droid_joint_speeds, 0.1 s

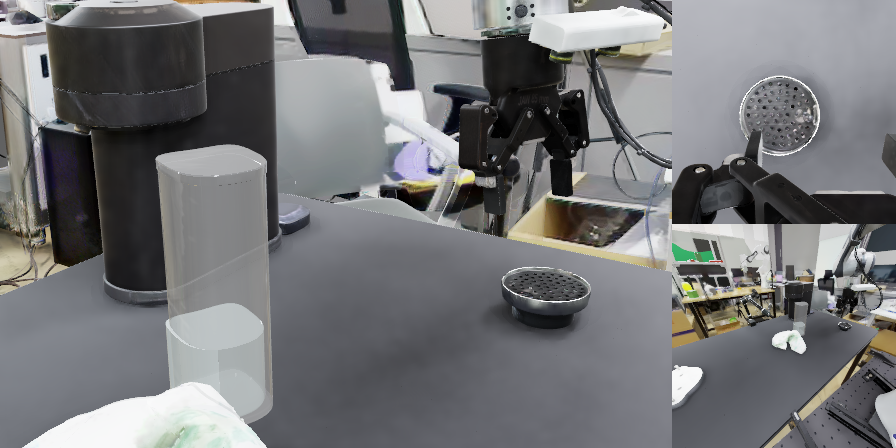R joints -24 28 -18 -111 6 128 -28, 426 -395 126, -16 4 -99, 31 95 -1, 83. Camera 111 330 381, 57 -75 -34, -80 -60 0

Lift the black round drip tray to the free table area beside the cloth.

[-0.10, 0.21, 0.01, 0.23, 0.05, -0.02, -0.08, 0.00]
